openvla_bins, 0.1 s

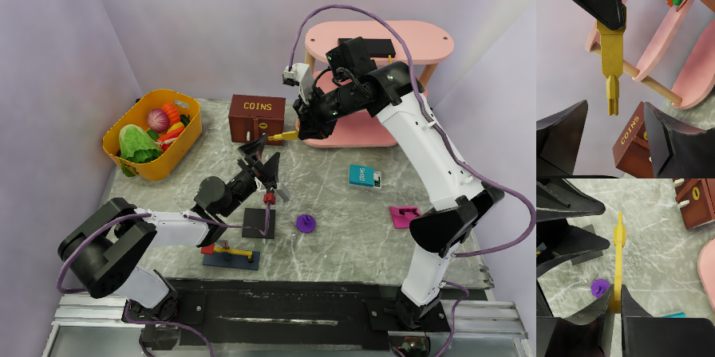R 79 -107 711, -66 15 74, 38 -78 50, 6. L 7 -75 750, 72 -68 12, 49 63 60, 58. Camera 846, 1 -55 -83

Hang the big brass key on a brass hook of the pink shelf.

128 128 128 128 128 128 0 129 127 128 127 127 128 148
